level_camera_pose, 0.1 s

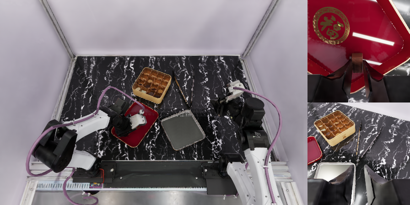R 263 691 432, -41 25 88, 91 0 42, 22. L -146 918 374, 37 93 10, 28 -1 -96, 19. Camera 938, 0 86 52, 100 0 0
R566673358459525588591500542022 L463730343537593510528499404019

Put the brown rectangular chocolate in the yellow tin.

L463727344536593511528501404013
